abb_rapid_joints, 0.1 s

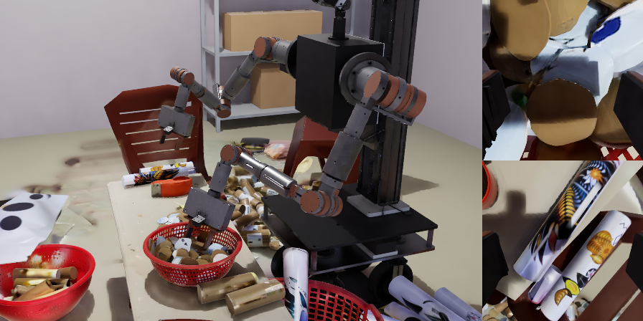R joints -79 52 103 -119 41 115 -21, 463 -453 162, 30 -1 -95, 63 -75 20, 72. L joints -115 -85 142 -92 1 96 -102, 540 230 74, 41 11 -91, 61 -77 18, 63. Camera 944 1739 902, -32 -88 -34, -94 34 0
T_ROB_R: MoveAbsJ [-79.0,51.7,102.6,-119.3,40.6,114.6,-20.5], vmax, fine, tool0;
T_ROB_R: g_MoveTo 72.0;
T_ROB_L: MoveAbsJ [-115.0,-84.5,141.6,-91.9,0.8,96.5,-102.0], vmax, fine, tool0;
T_ROB_L: g_MoveTo 63.4;

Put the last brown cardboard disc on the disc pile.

T_ROB_L: MoveAbsJ [-114.7,-84.3,141.7,-91.7,0.9,95.8,-102.0], vmax, fine, tool0;
T_ROB_L: g_MoveTo 62.4;
